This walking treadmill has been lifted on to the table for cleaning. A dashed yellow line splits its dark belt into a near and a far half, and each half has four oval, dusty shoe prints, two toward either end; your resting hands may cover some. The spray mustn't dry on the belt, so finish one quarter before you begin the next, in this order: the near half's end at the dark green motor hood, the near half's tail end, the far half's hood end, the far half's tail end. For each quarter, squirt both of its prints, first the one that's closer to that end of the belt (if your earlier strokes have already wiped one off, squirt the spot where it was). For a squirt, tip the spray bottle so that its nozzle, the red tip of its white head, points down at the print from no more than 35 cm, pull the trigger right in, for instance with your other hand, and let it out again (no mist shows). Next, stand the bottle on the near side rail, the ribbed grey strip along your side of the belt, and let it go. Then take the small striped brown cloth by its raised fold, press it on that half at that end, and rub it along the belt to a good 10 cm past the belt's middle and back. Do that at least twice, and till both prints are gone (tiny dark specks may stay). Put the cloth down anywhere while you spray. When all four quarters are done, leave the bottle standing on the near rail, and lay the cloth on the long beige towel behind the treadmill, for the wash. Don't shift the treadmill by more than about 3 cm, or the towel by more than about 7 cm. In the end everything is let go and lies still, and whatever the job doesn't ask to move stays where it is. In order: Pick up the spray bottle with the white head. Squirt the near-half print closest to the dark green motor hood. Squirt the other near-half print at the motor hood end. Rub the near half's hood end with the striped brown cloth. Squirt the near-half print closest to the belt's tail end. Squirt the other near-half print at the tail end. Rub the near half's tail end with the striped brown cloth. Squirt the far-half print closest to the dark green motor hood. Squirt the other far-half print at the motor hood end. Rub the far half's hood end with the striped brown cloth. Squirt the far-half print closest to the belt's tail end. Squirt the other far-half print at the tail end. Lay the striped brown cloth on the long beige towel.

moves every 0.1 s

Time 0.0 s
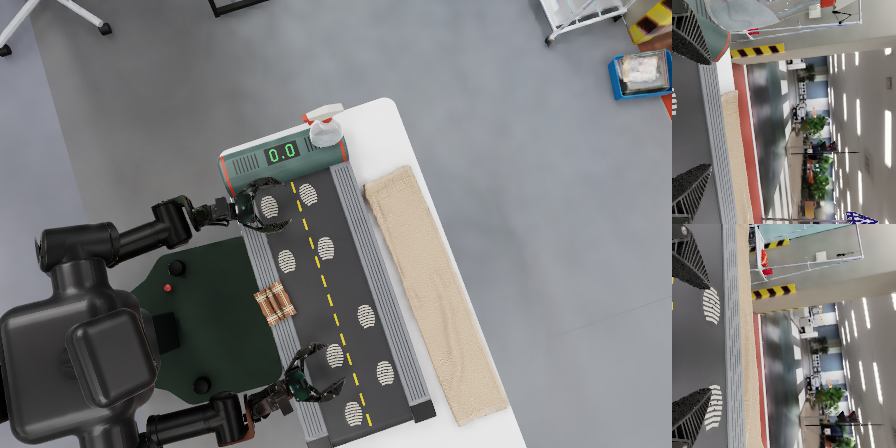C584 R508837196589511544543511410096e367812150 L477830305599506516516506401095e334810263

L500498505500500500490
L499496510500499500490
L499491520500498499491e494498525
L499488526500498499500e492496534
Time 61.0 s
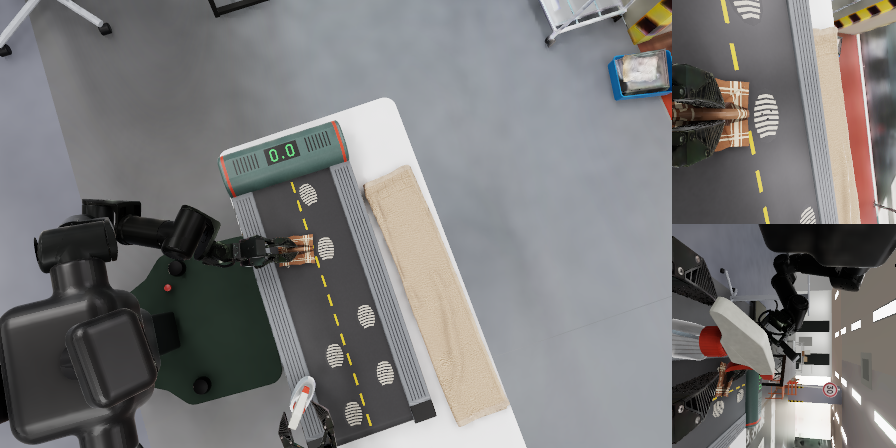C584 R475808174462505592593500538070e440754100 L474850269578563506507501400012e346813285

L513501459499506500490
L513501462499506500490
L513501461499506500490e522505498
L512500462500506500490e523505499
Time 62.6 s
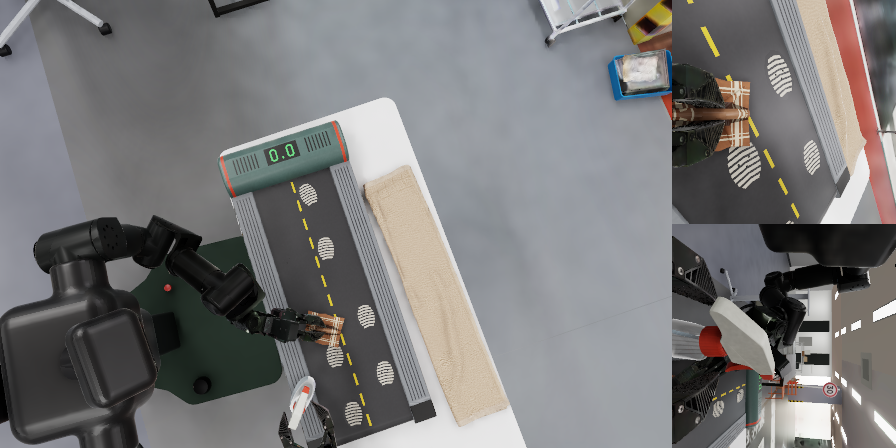C584 R475808174462505592593500538070e440754100 L494850212576563483477500403012e382817273

L506500477500504500490
L505500482500503500490
L505500481499503500490e519495505
L503500478499504500490e520494507
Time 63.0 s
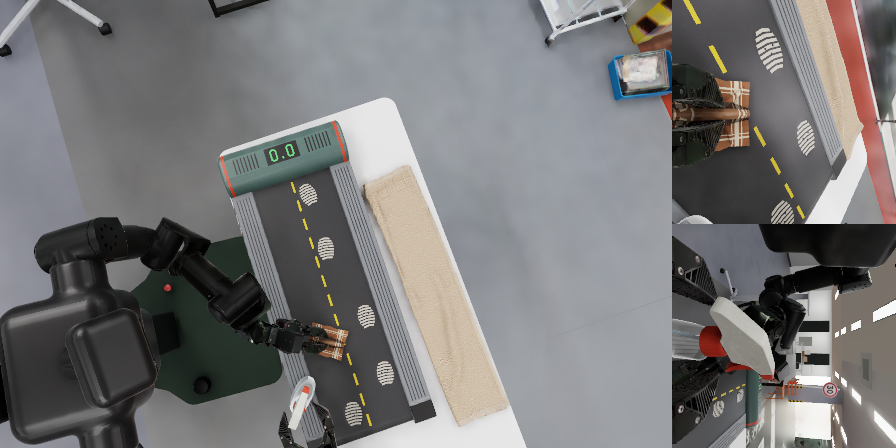C584 R475808174462505592593500538070e440754100 L496850204575563479474499404012e387816271

L504501486501503500490
L504500489
L503500490500502500490
L502500491e514495508
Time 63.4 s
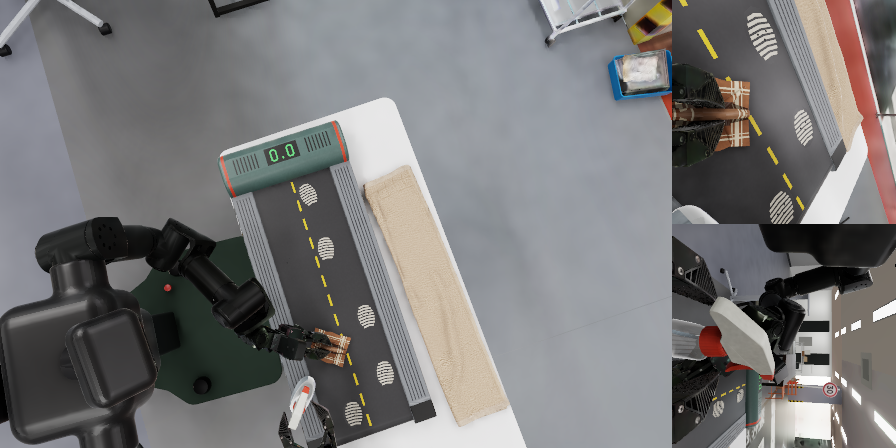C584 R475808174462505592593500538070e440754100 L497850200575563477471500404012e391815271

L502500492e515494510
L503501494501502500490
L503500493
L501500495
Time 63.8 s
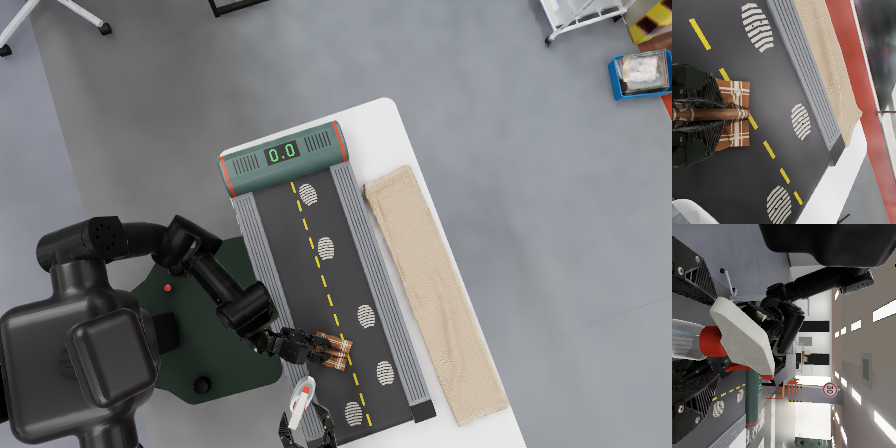C584 R475808174462505592593500538070e440754100 L498850198574563477470500405012e395813273

L499500497e505498504
Le504498505
hold
hold
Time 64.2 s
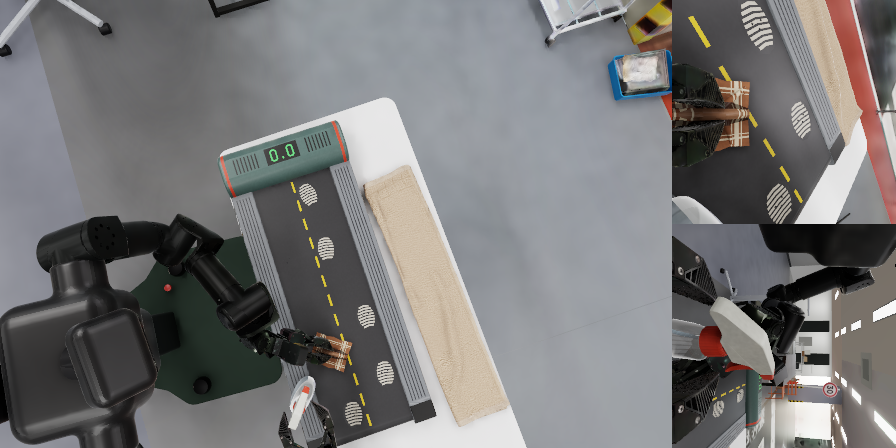C584 R475808174462505592593500538070e440754100 L498850197574563477470500405012e396813274

hold
L495501514500499500490
L491501528500496500490
L489502538500494500490
L488501537500494500490e483501526
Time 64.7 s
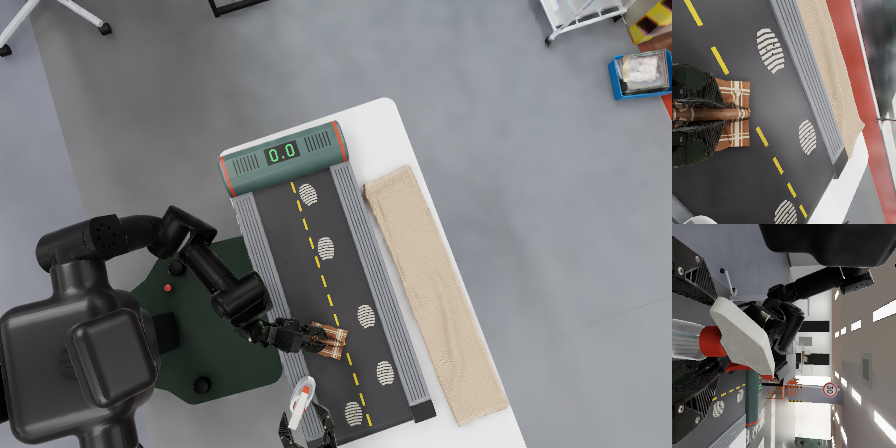C584 R475808174462505592593500538070e440754100 L494850207575563480474499403012e391814280

L488501538500494500490e484499527
L489501537501495500490
L488501537501494500490
L488501538500494500490
